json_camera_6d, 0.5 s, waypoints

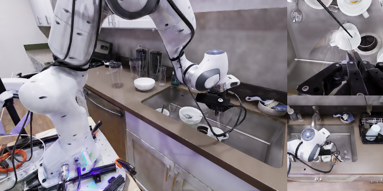R 388 94 728, 32 77 55, -72 -18 67, 5. Camera 469, -1 -89 -46
{"arm": {"position": [0.388, 0.094, 0.728], "rotation": [-0.618, 0.606, -0.501, -0.720, -0.181, 0.670], "gripper": 0.005}}

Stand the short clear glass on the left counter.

{"arm": {"position": [0.182, 0.006, 0.805], "rotation": [-0.554, 0.638, -0.535, -0.768, -0.143, 0.624], "gripper": 0.000}}
